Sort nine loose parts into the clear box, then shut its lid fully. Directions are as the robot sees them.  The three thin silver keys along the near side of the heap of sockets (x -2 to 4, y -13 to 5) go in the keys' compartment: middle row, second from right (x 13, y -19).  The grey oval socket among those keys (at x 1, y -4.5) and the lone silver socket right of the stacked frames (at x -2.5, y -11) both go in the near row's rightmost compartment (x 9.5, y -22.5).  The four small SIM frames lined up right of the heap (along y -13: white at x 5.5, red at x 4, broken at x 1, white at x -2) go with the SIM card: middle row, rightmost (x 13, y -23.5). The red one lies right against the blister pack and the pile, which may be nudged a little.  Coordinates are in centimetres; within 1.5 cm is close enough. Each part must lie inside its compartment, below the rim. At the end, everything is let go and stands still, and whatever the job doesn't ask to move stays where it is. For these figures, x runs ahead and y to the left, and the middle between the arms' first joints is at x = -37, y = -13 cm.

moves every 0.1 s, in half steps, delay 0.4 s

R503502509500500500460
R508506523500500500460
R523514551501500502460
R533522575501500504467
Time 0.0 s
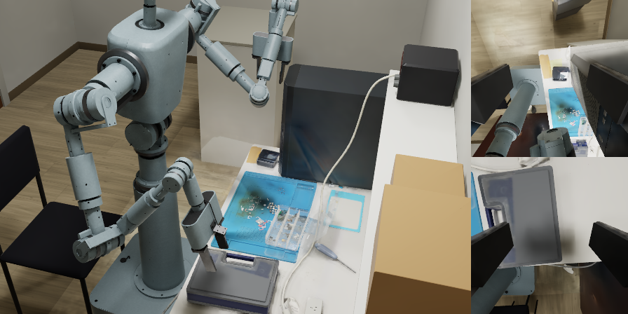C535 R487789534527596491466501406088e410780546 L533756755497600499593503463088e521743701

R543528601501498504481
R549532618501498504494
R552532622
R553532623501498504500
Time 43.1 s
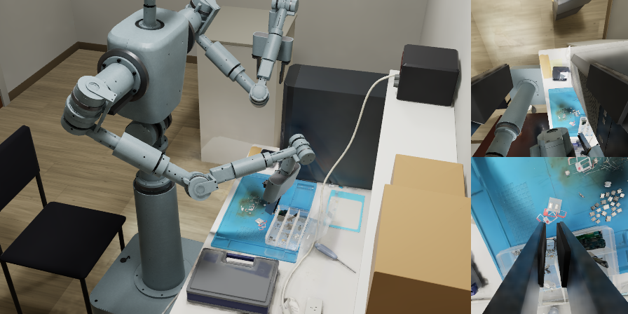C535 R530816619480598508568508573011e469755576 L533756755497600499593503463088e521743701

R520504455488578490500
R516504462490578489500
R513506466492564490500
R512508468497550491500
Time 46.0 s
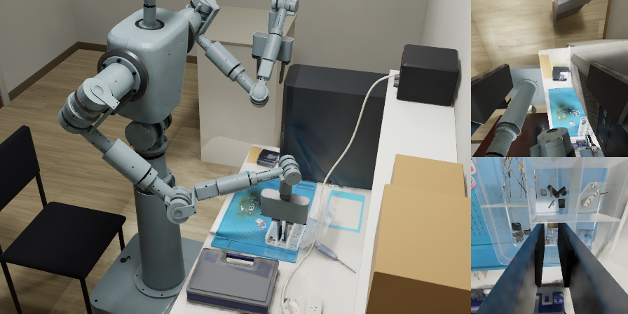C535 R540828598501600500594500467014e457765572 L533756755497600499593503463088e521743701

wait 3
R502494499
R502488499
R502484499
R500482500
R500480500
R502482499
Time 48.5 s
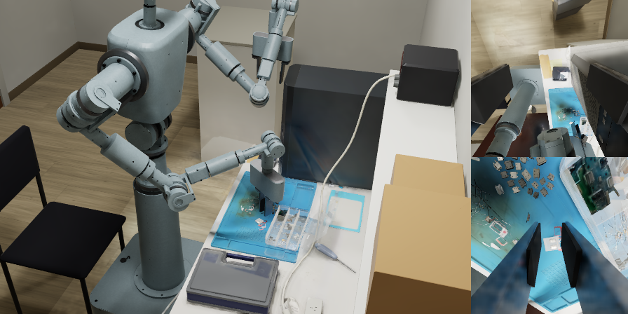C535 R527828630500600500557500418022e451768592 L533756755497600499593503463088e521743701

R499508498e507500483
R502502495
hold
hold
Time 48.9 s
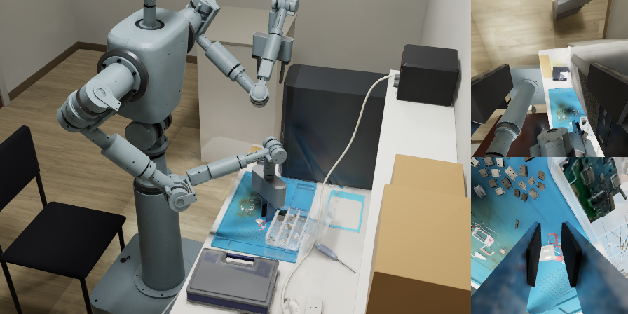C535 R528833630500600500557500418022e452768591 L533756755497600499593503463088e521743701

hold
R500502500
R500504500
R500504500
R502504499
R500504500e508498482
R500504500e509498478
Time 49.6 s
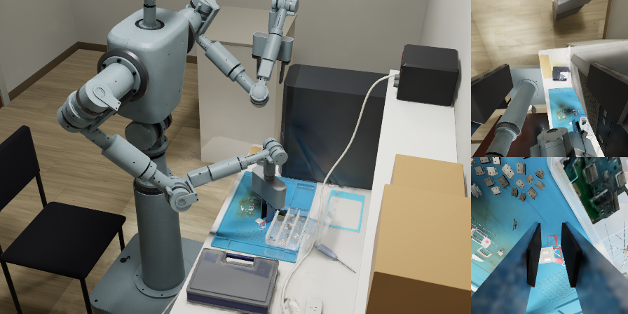C535 R528833630500600500557500418022e453767589 L533756755497600499593503463088e521743701

R502506495
R499506498
R500506500
R500506500
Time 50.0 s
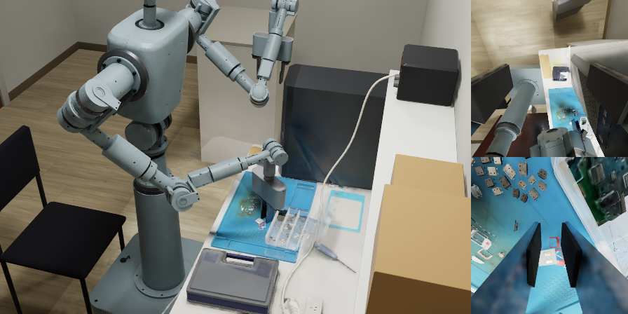C535 R528834630500600500558500418022e453767587 L533756755497600499593503463088e521743701

R499504498e505498485
R500500500
R500500500
R498500501
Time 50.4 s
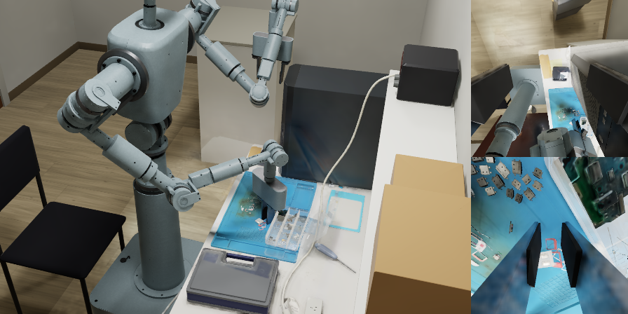C535 R528835630500600500557500418022e454767586 L533756755497600499593503463088e521743701

R498498501
hold
hold
hold
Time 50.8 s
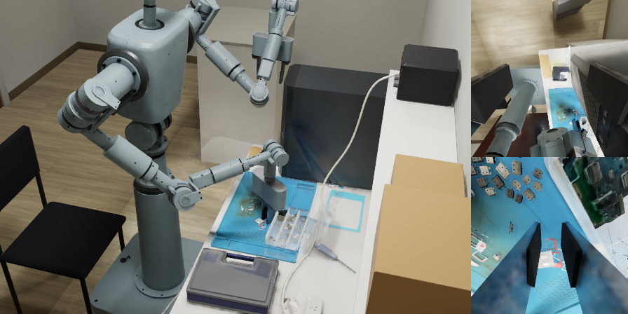C535 R528835630500600500557500418022e455767585 L533756755497600499593503463088e521743701

R500500500500500500486
R500500500500500500486
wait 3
R503492501500500500505
R506486504
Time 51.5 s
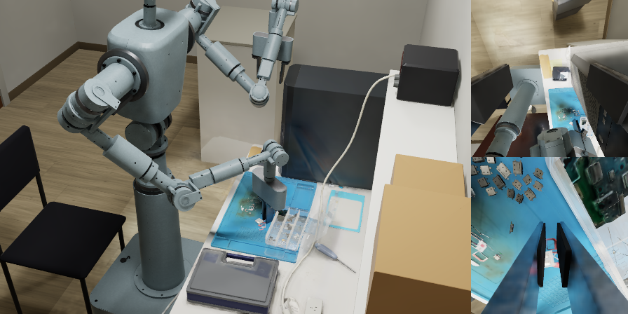C535 R528835630500600500557500418011e455767585 L533756755497600499593503463088e521743701

R503470503
R499454503
R502434495
R506418487e529480475
R520436455502478499500e532478446
R531460421501454497500
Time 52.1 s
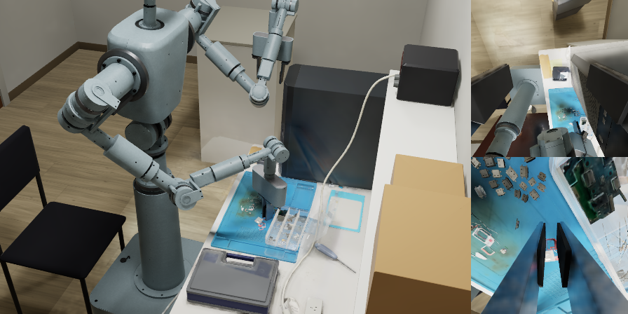C535 R528829630500600499558500418011e457765584 L533756755497600499593503463088e521743701

R536484400499446498500
R539500388499442498500
R533508401498448501500
R527514420498456501500
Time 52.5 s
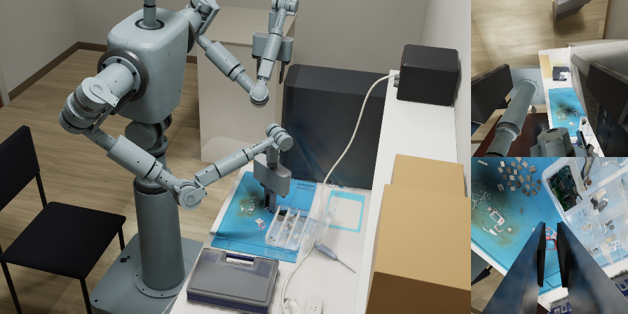C535 R531816622500600501571501430011e461762575 L533756755497600499593503463088e521743701

R517522447500478500500e492504484
R509530467e487514505
R502526489
R501518497
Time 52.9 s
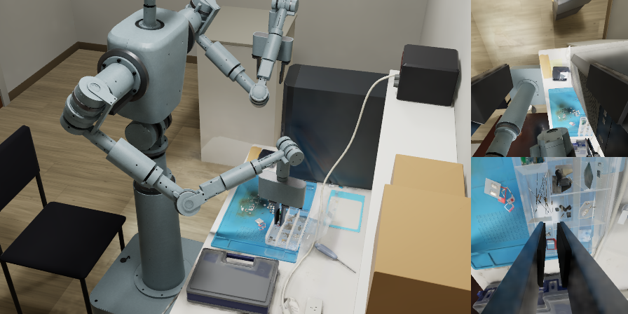C535 R538817602500600501594500465011e464759562 L533756755497600499593503463088e521743701

R500510500
hold
hold
hold
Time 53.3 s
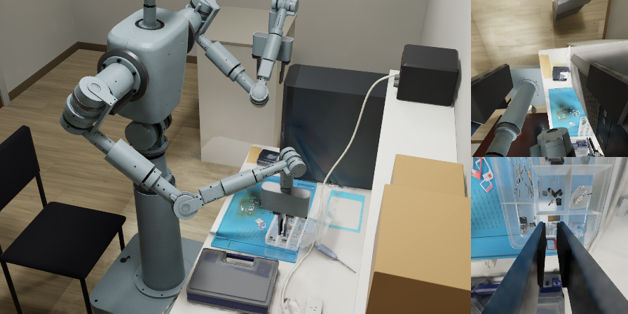C535 R540822597500600501594500466011e463760560 L533756755497600499593503463088e521743701

R500504500
R500510500
R498510501
R500508500
R500508500
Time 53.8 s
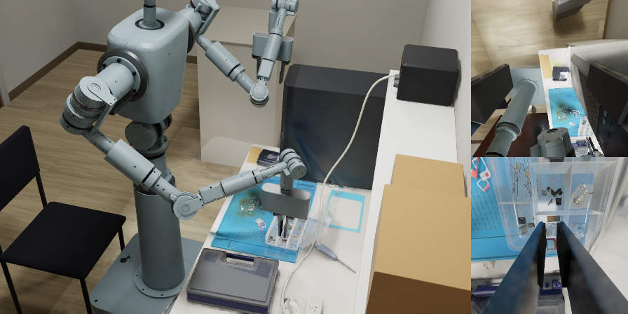C535 R540822597500600501594500466011e462760560 L533756755497600499593503463088e521743701

R500508500e491510516
R500512500e490510520
R498516505
R498516501
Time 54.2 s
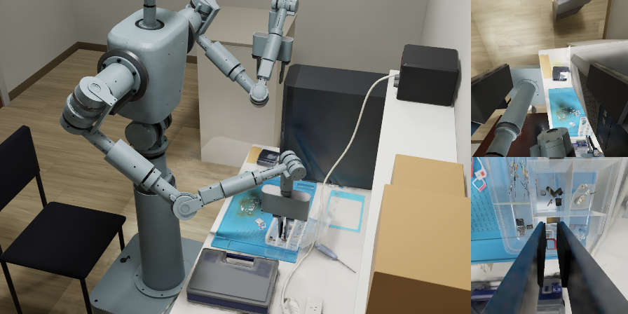C535 R540824597500600501594500466011e462761561 L533756755497600499593503463088e521743701

R500516500
R500508500500500500514
hold
R500500500500500500496
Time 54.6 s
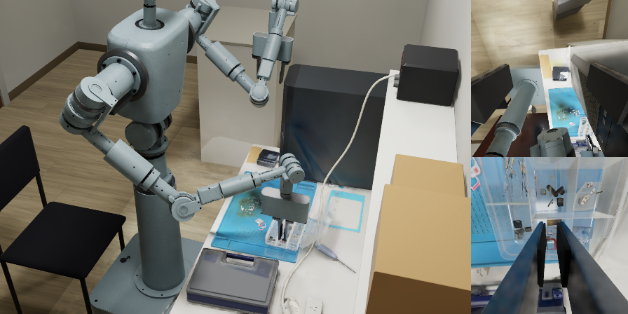C535 R540827597500600501594500466011e461762563 L533756755497600499593503463088e521743701

hold
hold
hold
hold
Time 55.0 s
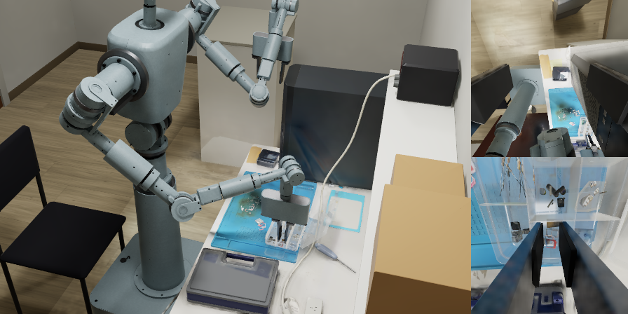C535 R540828597500600501594500467016e460762564 L533756755497600499593503463088e521743701

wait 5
R500494500
R502486499
R502482499
R502482499
R502480499
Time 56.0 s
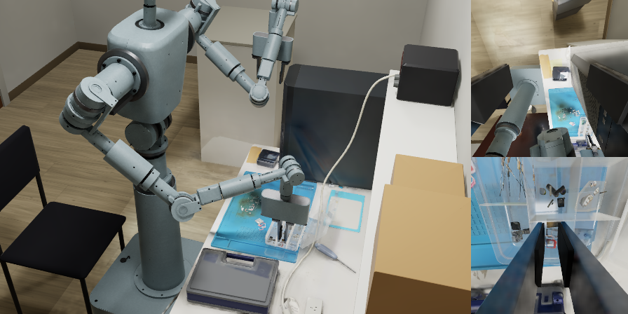C535 R540828597500600501594500467014e461762564 L533756755497600499593503463088e521743701

R500478500e500502511
R496466512e500502519
R491452529
R481468554500530500500
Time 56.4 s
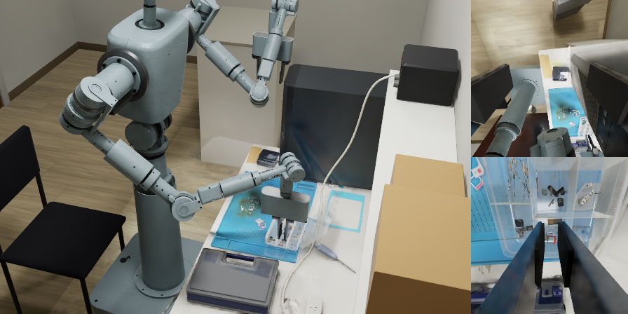C535 R540825597500600500594500467014e461762564 L533756755497600499593503463088e521743701

R475488573500558500500
R464498600502566499500
R455504618500570500500
R456512609500574500500
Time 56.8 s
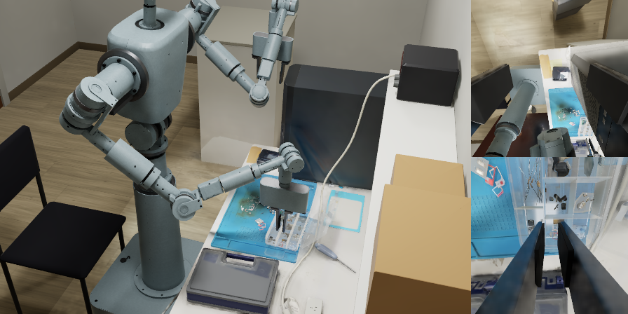C535 R538816602500600500590500456014e461762570 L533756755497600499593503463088e521743701

R462518596502580499500
R468536584503548501500
R473552571503516501500e485506524
R481556541500506500500e495506498
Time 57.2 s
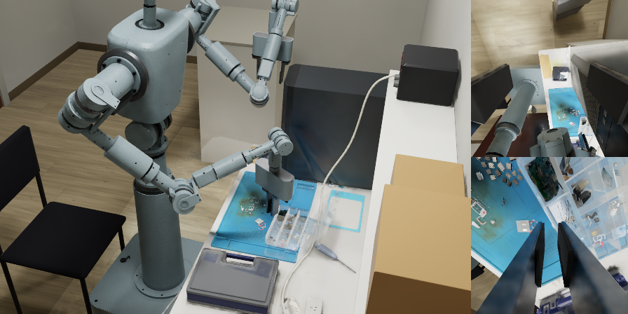C535 R529818625501600499553499415014e456765585 L533756755497600499593503463088e521743701

R492554513
R496536506
R496520501
R500510500e509498488
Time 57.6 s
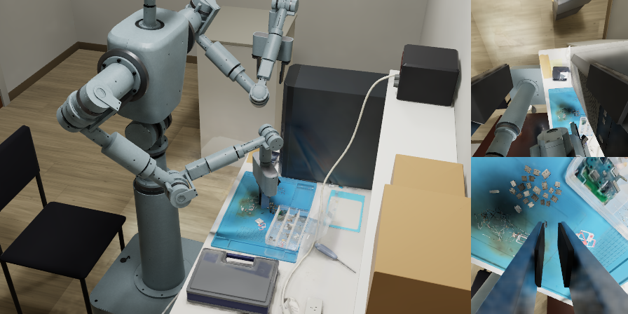C535 R524827639501600501531501405014e451767595 L533756755497600499593503463088e521743701

Re509498488
hold
hold
hold
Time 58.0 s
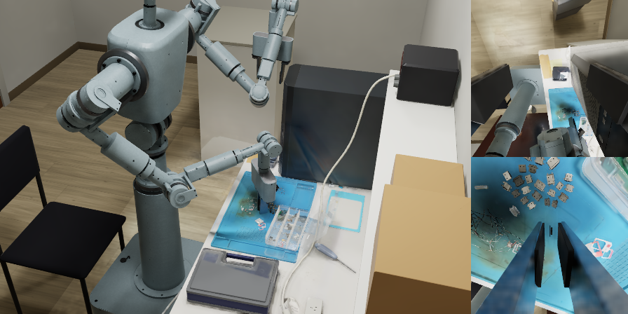C535 R523833640500600501531501405014e450768595 L533756755497600499593503463088e521743701

R500502500
R500504500
R501504497
R501504497e511496483
R500504500e514496480
R501504497
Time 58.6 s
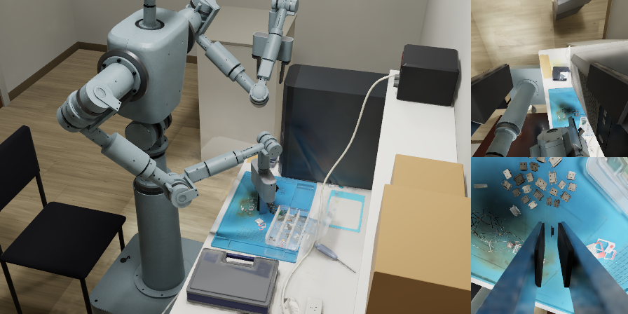C535 R524833640500600501531501405014e451768593 L533756755497600499593503463088e521743701

R501506497
R500506500
R500504500
R500504500e512496485
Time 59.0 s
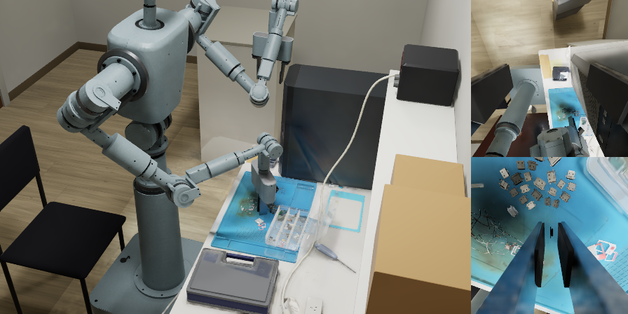C535 R524834640500600500531500405014e452767591 L533756755497600499593503463088e521743701

R500506500e513496483
R502506495
R500500500
hold
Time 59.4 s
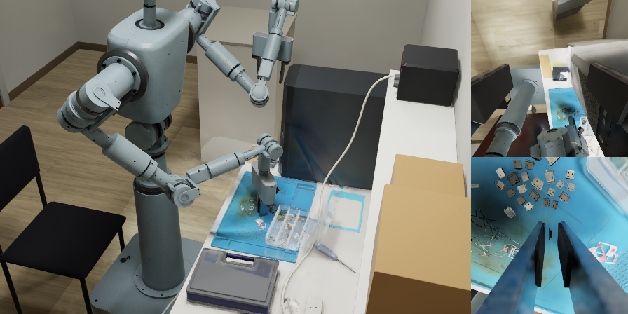C535 R524835640500600501531501405014e453767590 L533756755497600499593503463088e521743701

hold
R499498498
R497496499
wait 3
R500502500
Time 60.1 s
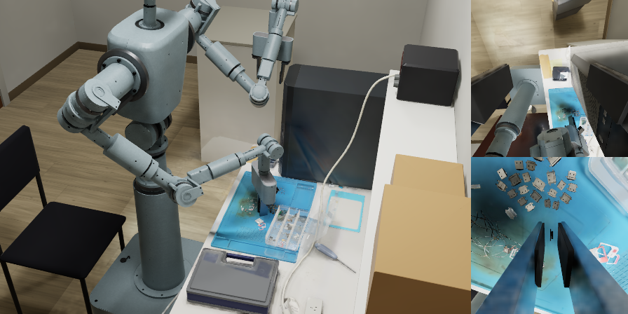C535 R524835640501600501531500405014e454767589 L533756755497600499593503463088e521743701

hold
R500502500500500500495
R500502500500500500495
R500500500500500500495
R500500500500500500495
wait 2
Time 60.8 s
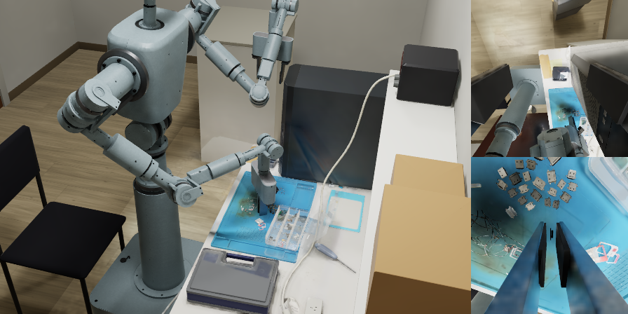C535 R524835640501600501531500405009e454767588 L533756755497600499593503463088e521743701

hold
hold
R501472497
R503442497
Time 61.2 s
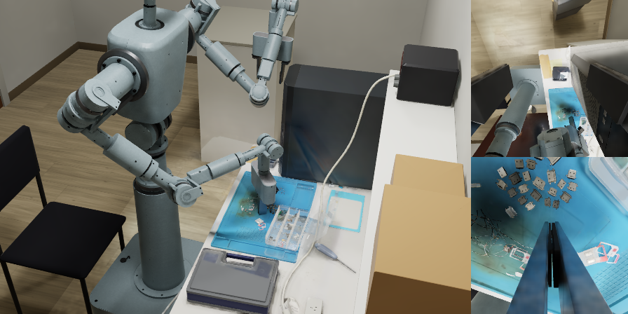C535 R524835640501600501531500405000e454766588 L533756755497600499593503463088e521743701

R518426479e530480472
R528420458e539476461
R537444442499462498500
R543468438499424498500
R548484421498420501500
R555494410500422500500
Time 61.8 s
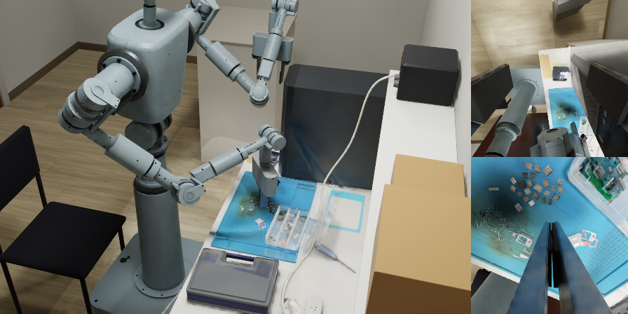C535 R526821635500600500531500405000e459763583 L533756755497600499593503463088e521743701

R548502421499428498500
R538508433497434499500e512486468
R529518449498464501500e501498491
R521528465
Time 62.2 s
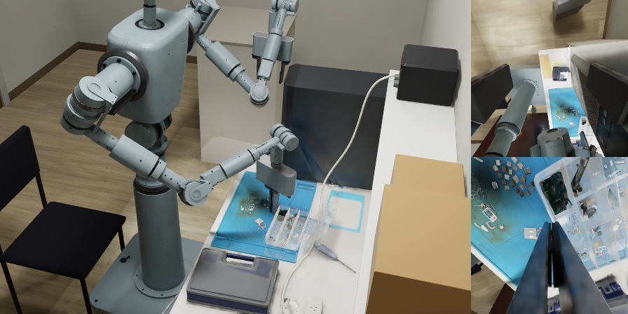C535 R536816620500600501581501441001e466758571 L533756755497600499593503463088e521743701

R510524481
R501518496
R500508500e491510512
Re493508511
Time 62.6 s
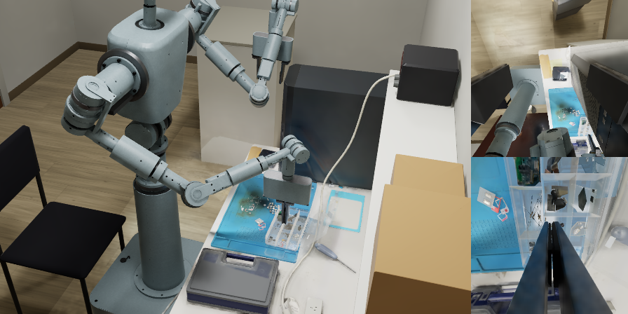C535 R543820608500600500595500468000e468755565 L533756755497600499593503463088e521743701

hold
hold
hold
hold
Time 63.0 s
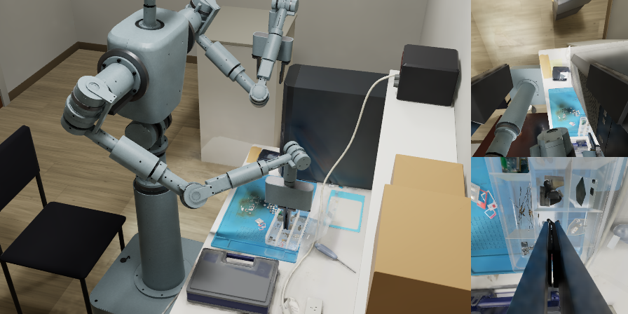C535 R544822607500600500595499467001e468756566 L533756755497600499593503463088e521743701

hold
R498506501
R498510501
R498508501
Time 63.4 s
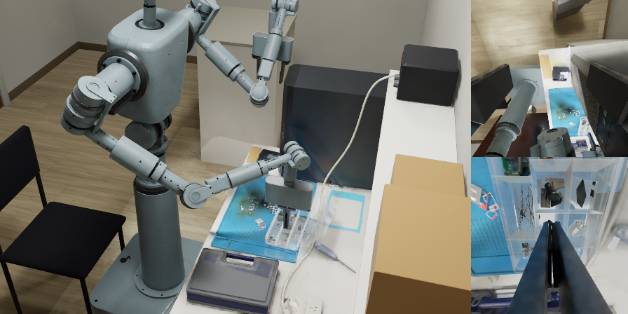C535 R543822607500600500595500467000e467756566 L533756755497600499593503463088e521743701

R500506500
R500508500e490510514
R498508501e489510517
R497512503
R500516500
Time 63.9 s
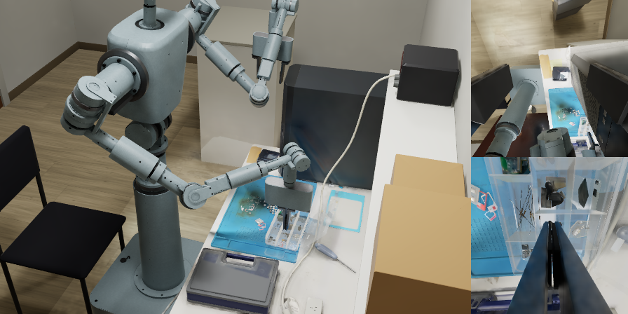C535 R543824607500600500594500467001e467757567 L533756755497600499593503463088e521743701

R500516500
R500516500
R500508500500502500508
R498502501500502500508
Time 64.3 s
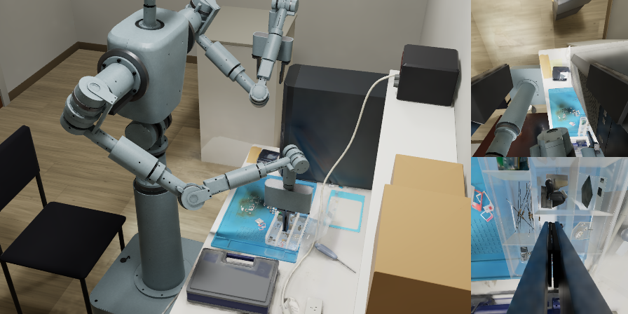C535 R543826607500600500594500467000e466758569 L533756755497600499593503463088e521743701

hold
hold
hold
hold
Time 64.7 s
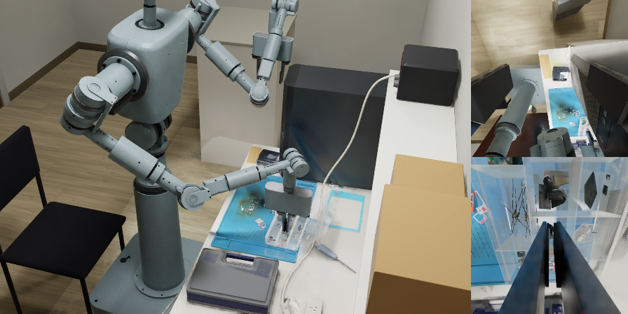C535 R543828607500600500594500467006e465758569 L533756755497600499593503463088e521743701

hold
hold
hold
hold
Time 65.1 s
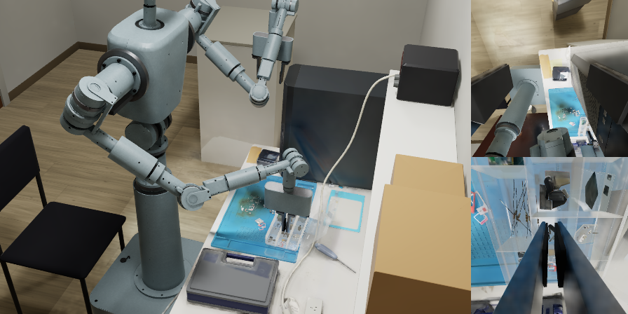C535 R543829607500600500594500467006e465758569 L533756755497600499593503463088e521743701

R502490499
R502478499
R502474499
R503472501
R494462508
R486452514e496504512
R461468539500492500507e480520522
R436488565502486499507
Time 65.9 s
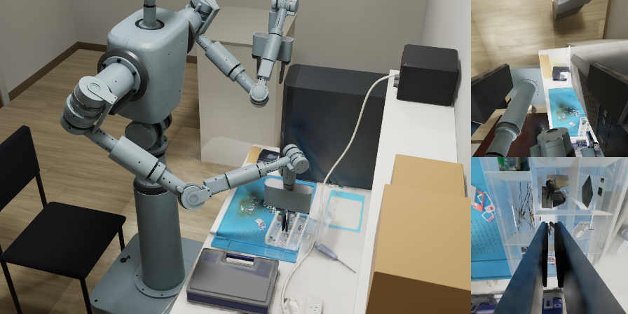C535 R543824607500600500594500467006e466758569 L533756755497600499593503463088e521743701

R425500574502484499500
R419506576500484500500
R423518575500484500500
R426528571500482500500
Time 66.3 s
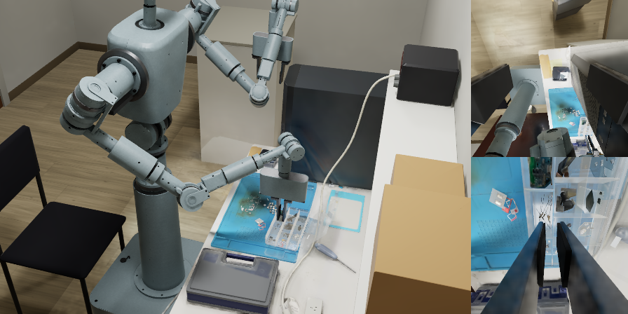C535 R535816615500600500596500471013e463761572 L533756755497600499593503463088e521743701

R441544555500490500500
R457558541
R474552522
R488544508
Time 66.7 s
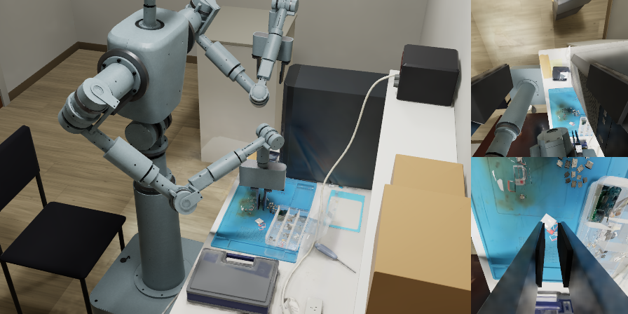C535 R518820631500600500599500484013e455767577 L533756755497600499593503463088e521743701

R496530501
R498518501e505498490
R500508500e507496489
hold
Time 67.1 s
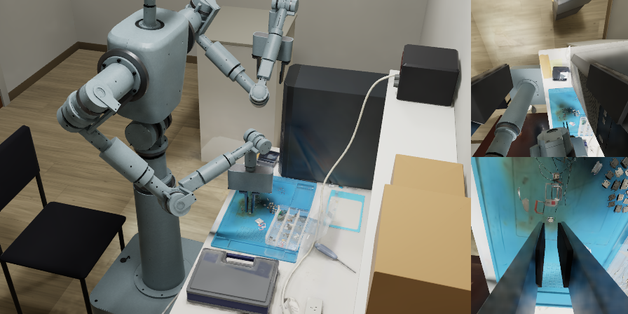C535 R513831637501600500599499484013e449771580 L533756755497600499593503463088e521743701

hold
hold
hold
R500504500
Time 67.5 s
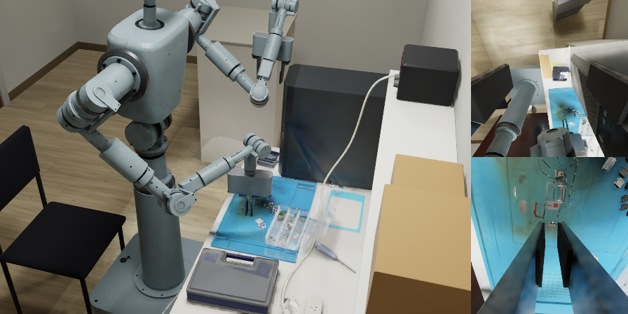C535 R512833637500600500599500484013e449771579 L533756755497600499593503463088e521743701

R500504500
R500504500
R500504500
R500504500
R500504500
R500504500e507496491
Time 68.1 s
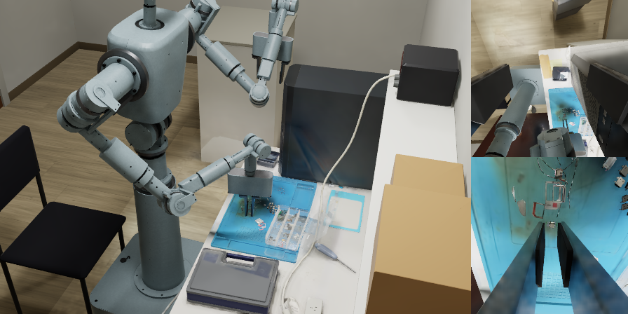C535 R512834637500600500599500484013e449771579 L533756755497600499593503463088e521743701

R500504500e507496491
R501504497
R500506500
R500500500
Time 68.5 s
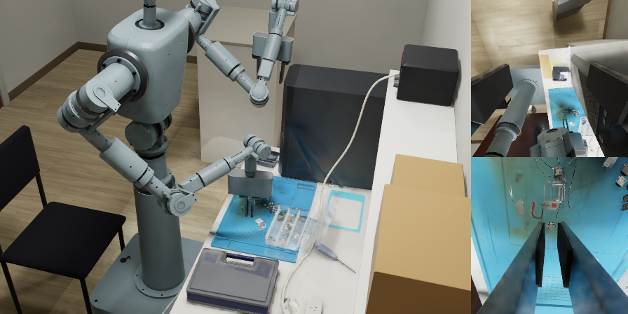C535 R512835637500600501599500484013e449771579 L533756755497600499593503463088e521743701

R500500500
R500500500
hold
hold
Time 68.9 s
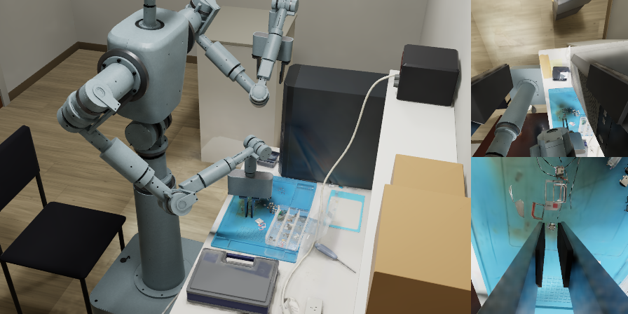C535 R512835637500600500599500484013e450771578 L533756755497600499593503463088e521743701

R499500498500500500493
R499500498500500500493
hold
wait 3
R500476500
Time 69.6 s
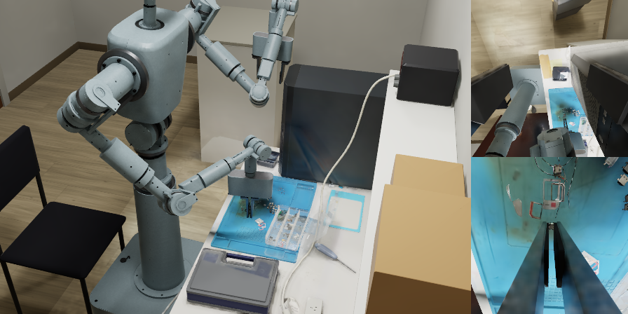C535 R513835637501600500599499484004e450771578 L533756755497600499593503463088e521743701

R502450499
R515428478
R527412456
R543436429499510498500
R555462410500518500500
R555484404500518500500
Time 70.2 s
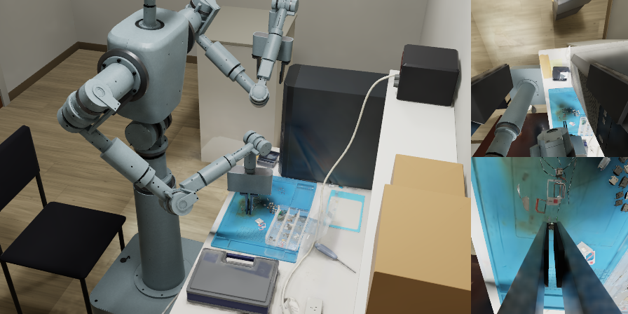C535 R512826635500600500599500485004e452769576 L533756755497600499593503463088e521743701

R553498405499516498500
R543506419500514500500
R536510434500512500500
R522520456500506500500
